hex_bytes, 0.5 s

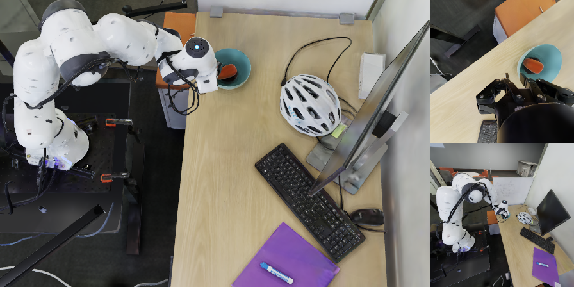R -16 1512 784, 10 98 15, 59 -18 79, 36. Camera 1619, 0 94 34, 100 0 0

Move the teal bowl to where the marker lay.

81080980680B8047F4964
